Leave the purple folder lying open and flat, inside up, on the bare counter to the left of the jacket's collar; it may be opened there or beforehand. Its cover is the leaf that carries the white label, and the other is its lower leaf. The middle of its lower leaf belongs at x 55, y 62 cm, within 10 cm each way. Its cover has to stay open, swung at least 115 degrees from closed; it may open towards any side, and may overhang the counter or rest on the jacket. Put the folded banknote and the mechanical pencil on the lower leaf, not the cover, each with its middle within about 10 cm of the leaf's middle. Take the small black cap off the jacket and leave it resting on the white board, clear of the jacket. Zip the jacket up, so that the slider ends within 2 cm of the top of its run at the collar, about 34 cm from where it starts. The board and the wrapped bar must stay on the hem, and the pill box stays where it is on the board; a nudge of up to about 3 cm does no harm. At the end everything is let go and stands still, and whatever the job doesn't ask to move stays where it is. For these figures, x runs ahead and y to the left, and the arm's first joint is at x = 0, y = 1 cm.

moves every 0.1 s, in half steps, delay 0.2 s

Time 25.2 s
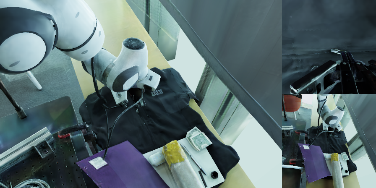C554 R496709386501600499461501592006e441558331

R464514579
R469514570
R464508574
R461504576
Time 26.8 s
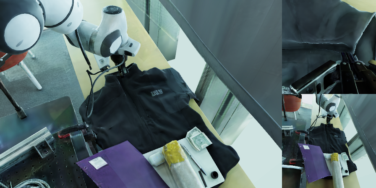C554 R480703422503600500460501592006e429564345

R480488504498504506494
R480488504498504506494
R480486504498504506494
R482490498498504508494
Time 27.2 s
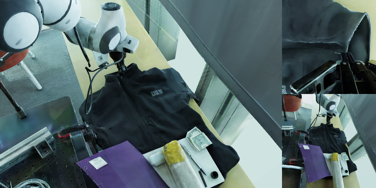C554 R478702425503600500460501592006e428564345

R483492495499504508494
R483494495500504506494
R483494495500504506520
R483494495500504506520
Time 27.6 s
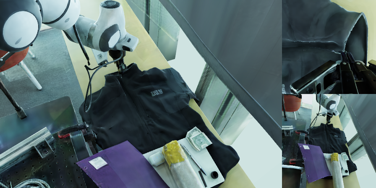C554 R478701426503600500460502592006e428564346

R483494495500504506519
R482498490500504506510
R485498489498502506500
R487498488
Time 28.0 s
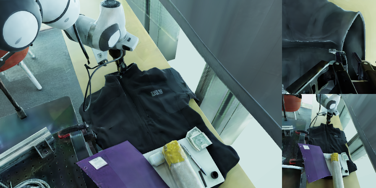C554 R478701427502600501461500592026e428564346

R488498486
R491496489
R492494491
R495492494
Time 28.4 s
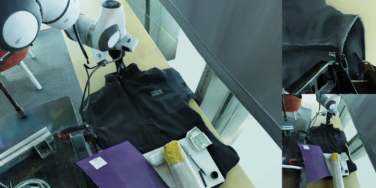C554 R477701426501600500463500593026e428564346

R499492497
R501496498
R500498500
hold
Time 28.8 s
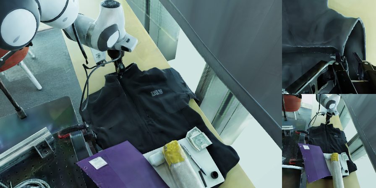C554 R476701425500600499462501593026e427563346

hold
hold
hold
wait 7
R499458496
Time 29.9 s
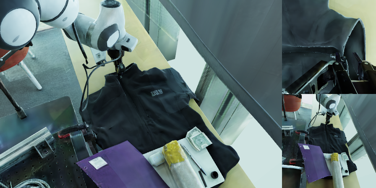C554 R476700425500600500462500592026e428562345

R499412491
R492384460504506501500
R482370425507512504500
R473394395509518505500
R469424379511520506500
R466452376513520504500
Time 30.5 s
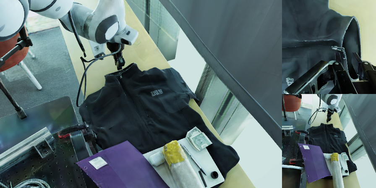C554 R476687423499600502465497594026e427552341

R471474407510514501500
R471478413510514501505
R472474416513516500505
R474470410515520500500
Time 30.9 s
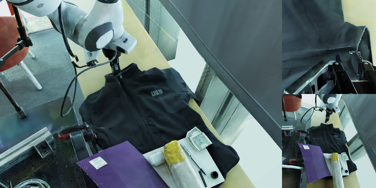C554 R474681409496600507473492596026e426539331

R481472427511514499500
R483470421511516499500
R483468421513516500500
R480466412515520500500
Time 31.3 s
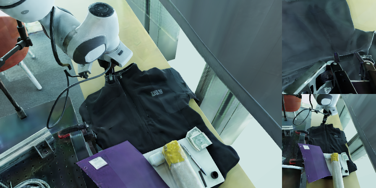C554 R471679397495599512481487597031e425532324

R487472429511514499500
R487470422511516499500
R488468420513516500500
R484466411513520500500
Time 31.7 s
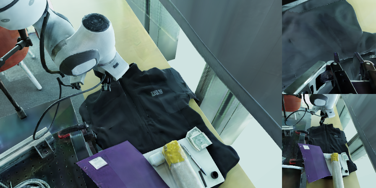C554 R468676385494598519490481598031e424526315

R491472428509514499500
R493472422509516497505
R491470422511516497505
R488468412511520497500
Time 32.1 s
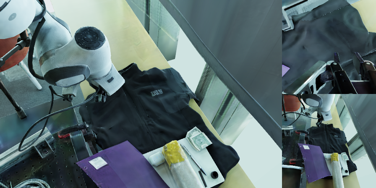C554 R466674375493597525499475597032e424522306

R494474427508514496500
R498476422508516496500
R496476419507516498500
R493474410509520499500
